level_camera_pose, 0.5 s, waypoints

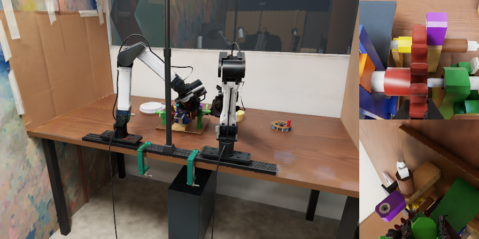R 173 464 1308, -33 57 75, -22 73 -65, 17. L 69 446 1311, 25 57 78, 95 -1 -30, 10. Camera 575, 0 36 93, 100 0 0
R543616577467557575478573435017 L517612578525557578595499470010

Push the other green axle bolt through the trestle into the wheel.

R541616578466558574478572434000 L517612578525557578596499470000
